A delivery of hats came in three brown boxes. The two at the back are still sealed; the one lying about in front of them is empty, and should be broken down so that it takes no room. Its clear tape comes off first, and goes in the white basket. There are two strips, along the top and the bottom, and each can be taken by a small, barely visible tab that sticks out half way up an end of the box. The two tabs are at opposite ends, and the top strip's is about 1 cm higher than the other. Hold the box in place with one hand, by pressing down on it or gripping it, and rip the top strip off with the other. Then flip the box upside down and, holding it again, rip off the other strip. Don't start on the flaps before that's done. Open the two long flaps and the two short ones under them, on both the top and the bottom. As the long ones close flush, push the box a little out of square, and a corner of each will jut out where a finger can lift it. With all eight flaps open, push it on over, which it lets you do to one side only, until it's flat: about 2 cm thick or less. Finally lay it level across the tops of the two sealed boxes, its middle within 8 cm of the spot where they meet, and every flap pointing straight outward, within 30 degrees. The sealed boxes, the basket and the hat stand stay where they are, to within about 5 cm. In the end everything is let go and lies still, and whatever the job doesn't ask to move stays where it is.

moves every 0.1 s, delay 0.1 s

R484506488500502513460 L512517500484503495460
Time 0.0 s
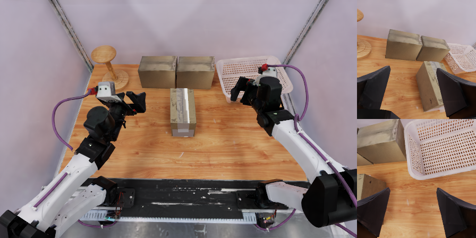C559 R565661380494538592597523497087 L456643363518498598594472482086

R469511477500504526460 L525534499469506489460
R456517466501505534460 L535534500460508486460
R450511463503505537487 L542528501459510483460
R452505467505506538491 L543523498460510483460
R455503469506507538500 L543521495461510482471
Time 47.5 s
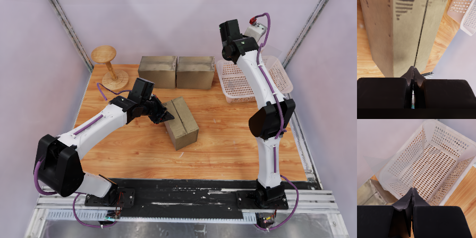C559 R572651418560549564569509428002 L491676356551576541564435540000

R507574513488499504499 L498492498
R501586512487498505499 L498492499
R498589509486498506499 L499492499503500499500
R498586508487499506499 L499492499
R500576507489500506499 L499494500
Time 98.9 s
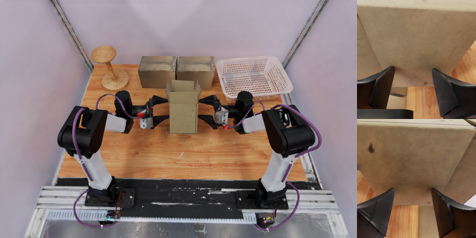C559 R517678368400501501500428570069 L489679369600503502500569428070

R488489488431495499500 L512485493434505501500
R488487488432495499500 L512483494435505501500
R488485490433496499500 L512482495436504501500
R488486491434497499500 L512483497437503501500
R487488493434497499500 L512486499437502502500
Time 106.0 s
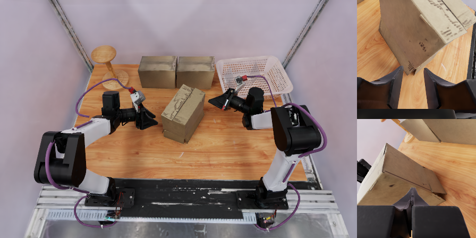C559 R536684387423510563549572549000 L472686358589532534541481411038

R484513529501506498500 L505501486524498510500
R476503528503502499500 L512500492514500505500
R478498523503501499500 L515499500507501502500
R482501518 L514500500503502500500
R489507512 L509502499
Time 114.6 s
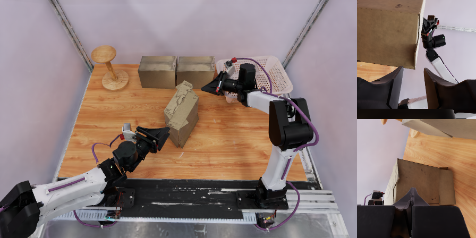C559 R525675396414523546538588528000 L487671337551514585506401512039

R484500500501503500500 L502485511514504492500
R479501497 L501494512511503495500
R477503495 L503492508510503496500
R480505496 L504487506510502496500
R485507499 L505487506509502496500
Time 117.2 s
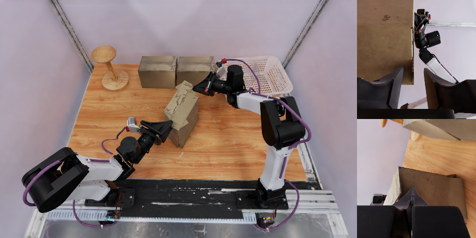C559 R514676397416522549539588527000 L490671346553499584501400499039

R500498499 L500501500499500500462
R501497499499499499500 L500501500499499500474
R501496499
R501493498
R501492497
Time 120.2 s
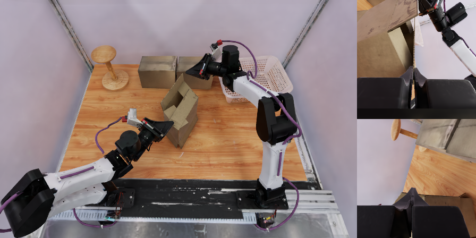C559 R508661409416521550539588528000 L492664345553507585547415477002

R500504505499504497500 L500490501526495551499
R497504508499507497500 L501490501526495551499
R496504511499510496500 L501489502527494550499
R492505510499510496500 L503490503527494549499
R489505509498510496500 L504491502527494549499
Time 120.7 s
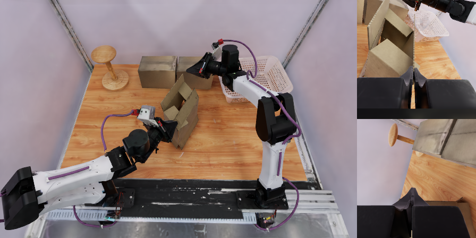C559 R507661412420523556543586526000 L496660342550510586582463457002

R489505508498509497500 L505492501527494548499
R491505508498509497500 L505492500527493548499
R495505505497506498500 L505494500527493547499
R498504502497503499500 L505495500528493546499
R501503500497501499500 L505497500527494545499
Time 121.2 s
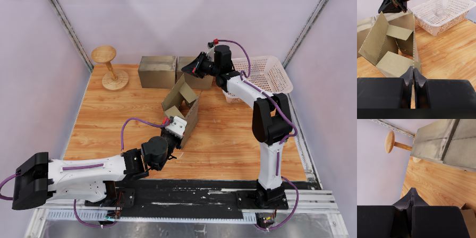C559 R503661414425524561547585524000 L503660339545510588584527453002

R502503500 L506498500527494544499
R502503500 L506500500524495539499
R502503500 L505502499521495535499
R502504499 L503502500515496525499
R502504499 L502503500510497517499
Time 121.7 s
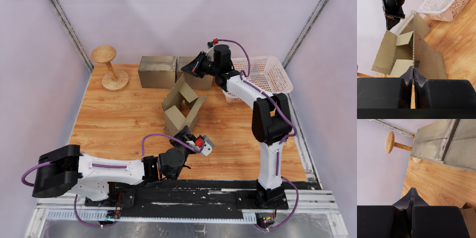C559 R503661414425525561547585523000 L508663337542508591559574467002

R502503500 L499500501506497509499
R501502500 L498499502504497504499
L497498502503497501499
L497498502502497500499
L498498502501497499499
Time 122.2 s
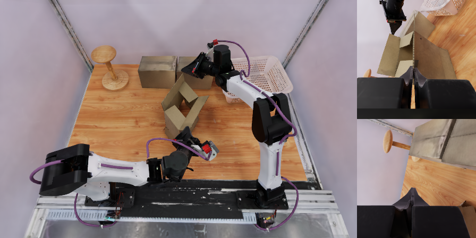C559 R503662413425526561547585521000 L508663337541507591552580470002

L498498501501497499499
L498499501
L499499501
hold
hold
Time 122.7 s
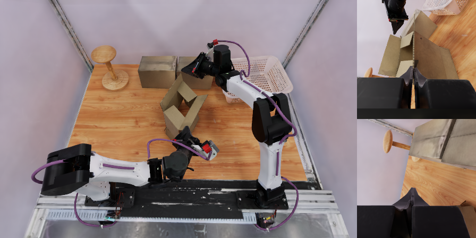C559 R503662413425526561547585521000 L508663337539506592554580472002

hold
hold
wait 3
R495500495
R490500490501500501500
R485501485
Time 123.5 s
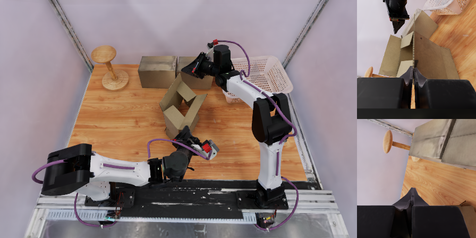C559 R503662414426526561547585521000 L507663337538506592554579473002

R480502479
R478496476
R479487476503499501500
R482479476505500502500
R481477473505499502500
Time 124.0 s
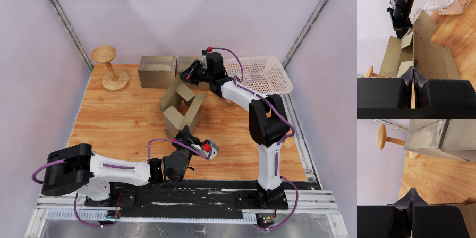C559 R497668409427529562549585518000 L507662337537506593555579473002

R480478469504498502500
R480480468503496502500
R486483475502496502500
R493484483501496501500
R499471492500497501500
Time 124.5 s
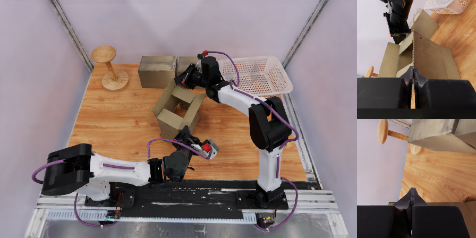C559 R492668402426530561549585518000 L507662337537506593554580473002

R502459497
R504441488501498501500
R506427478504499503500
R510442455504498500500
R515456441505497497500
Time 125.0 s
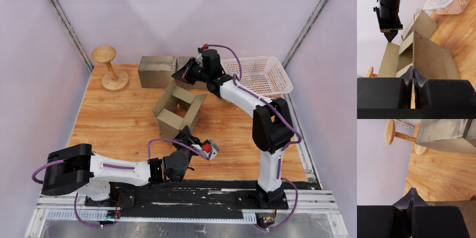C559 R493654400426528561549585519000 L507663337538506592554580473002

R514484439511490481500
R510509444516483465500
R505521458521480456500
R505525465522479452500
R506517470525479452500
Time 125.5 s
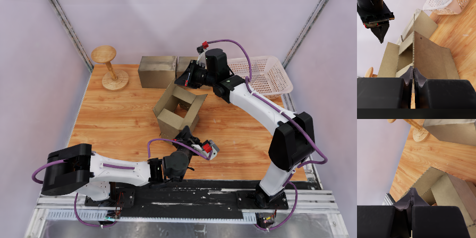C559 R495652382427541555566563541000 L508663337538506592553580472002

R507511473527478452500
R508513475527479452500
R509517476525479451500
R509518478525480451500
R508517479524480452500
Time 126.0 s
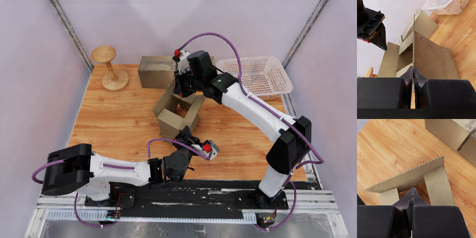C559 R493654373439558554571508570000 L508663337538506592553580472002

R506517480521482457500
R505514482519484462500
R503510486514488472500
R502506489510491481500
R503502494506495488500
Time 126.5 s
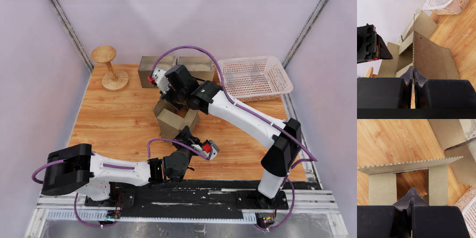C559 R491660365453568556551469580000 L508663337538506592553580472002

R504500498504498493500
R505500499502499495500
R503500498501499496500
R502500497501499497500
R502500497500499497500
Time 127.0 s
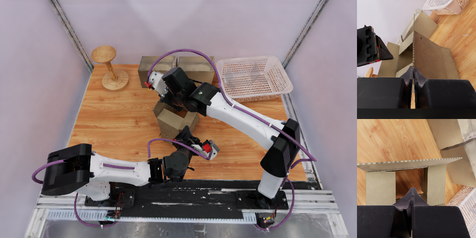C559 R491660366455568558549464580000 L508663337538506592553580472002

R502499497
R501499497
hold
hold
hold
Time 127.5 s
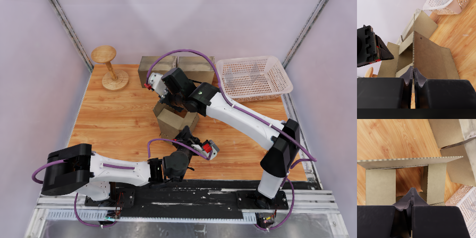C559 R492660365456569557547463580000 L508663337538506592553580472002

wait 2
R498509511502500502500
R496518521503500504500
R498531527503501503500
R500543528
R506547525
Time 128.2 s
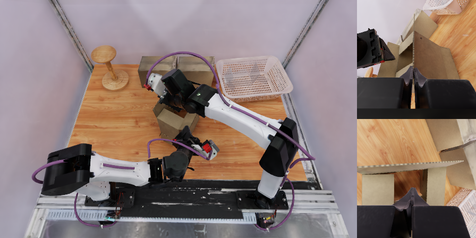C559 R491665369456568559548462579000 L508663337538506592554580472002

R508543521499500501500
R508530516
R508519515499499502500
R509510514499499501500
R511505514
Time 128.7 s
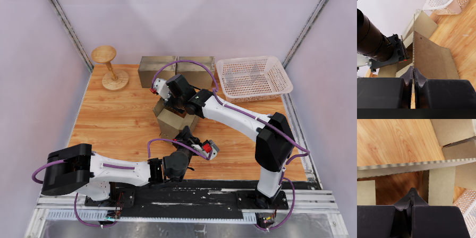C559 R495676375458569559548462579000 L508663337538506592554580472002

R510500511498500500500
R507493508
R505486506
R506482507498499501500
R510484507495499501500
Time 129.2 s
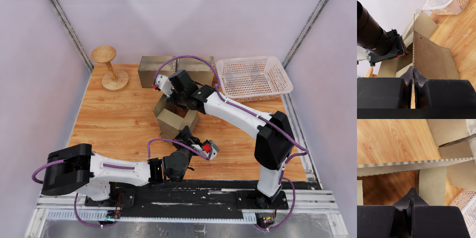C559 R496672377457569558547462580000 L508663337538506592554580472002

R512485508492499501500
R516486512487499504500
R519488514483500506500
R521489518483501508500
R521491519483502508500
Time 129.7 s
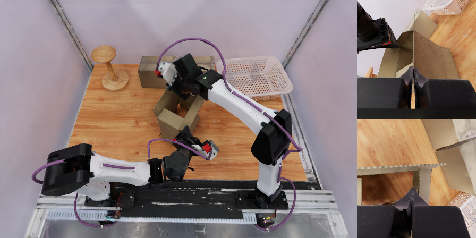C559 R499662383452571552549472583000 L508663337538506592554580472002

R513497512487501507500
R504501504491501506500
R493510484487500510500
R486515471482500514500
R482522458476500517500
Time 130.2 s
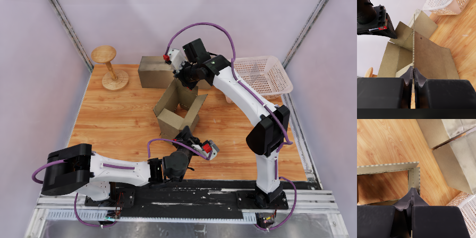C559 R501662386448573545552485584000 L508663337538506592554580472002

R480521451474499519500
R479512450476499521500
R476503452478499523500
R476503459481499522500
R478506466482500520500
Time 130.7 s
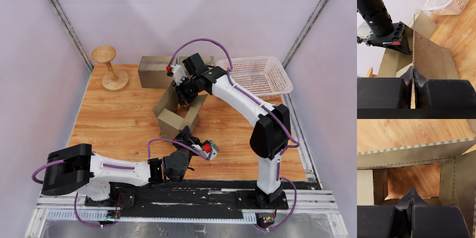C559 R497675371438575523553519583000 L508663337538506592554580472002

R481507471485500516500
R484505474487500513500
R486495476492499509500
R489490475494499506500
R492484476496499504500
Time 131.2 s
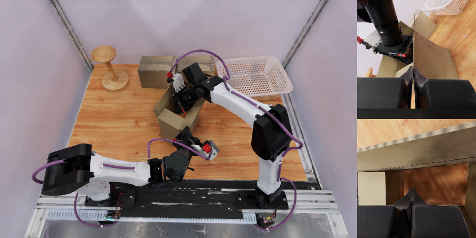C559 R492680364432572514552534579000 L508663337539506592554580472002

R495479477496499504500
R498475481497500503500
R501473483497500502500
R500470485498501501500
R497465484500501501500
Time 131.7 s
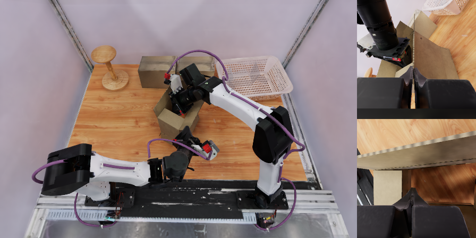C559 R490676361432572513551535578000 L508663337539506592554580472002

R494464480505501499500
R493464476509501496500
R490465471511500495500
R488468465510499494500
R490477465506497496500 L502500499
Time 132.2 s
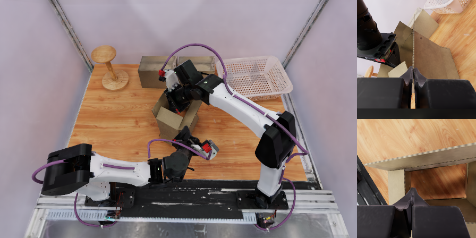C559 R486665358435572525554520582000 L507663337537506593554580473002

R493487469502497496500 L502500499
R505494486499497497500 L502500499
R513493502500499498500 L502500499
R521484523504499500500
R526480538509498502500
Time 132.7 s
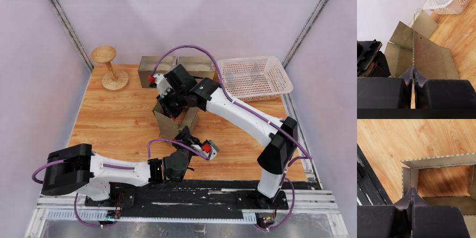C559 R484661351437574525550515585000 L507663337538506592554580473002

R533470550515499505500
R536466553519498508500
R536469551519497510500
R535467550518496512500
R533476546514496512500
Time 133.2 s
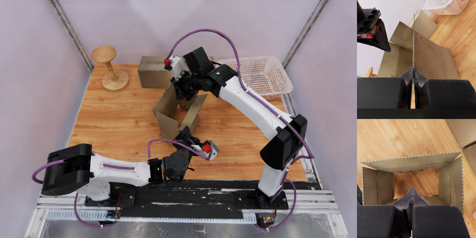C559 R499653372435565539553502585000 L508663337538506592554580472002

R530486544509496510500
R521495533505497508500
R514500525503497506500
R504501514502497504500
R499497508502497504500
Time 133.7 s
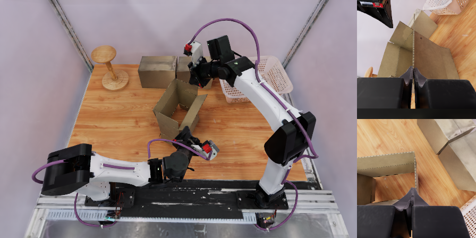C559 R509652385432559544555500584000 L508663337538506592554580472002

R496493504502497504500
R497493504502497504500
R497494504502497504500
R498496503502497504500
R499497503501498503500
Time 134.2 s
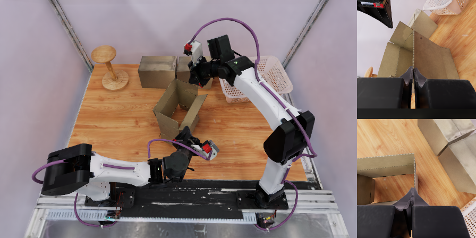C559 R508651386430557543553500585000 L508663337538506592554580472002

R500499503
hold
hold
hold
hold
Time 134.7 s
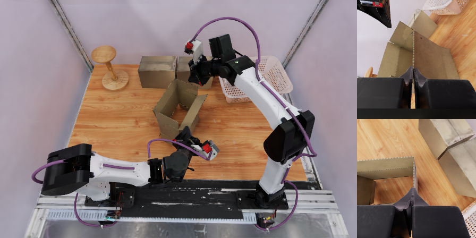C559 R508650386429555543552500585000 L508663337538506592554580472002

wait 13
R500506500498500499540
R498511501495499498540
R497514503494499498537
R496513505494499498506
R495508505496499500500
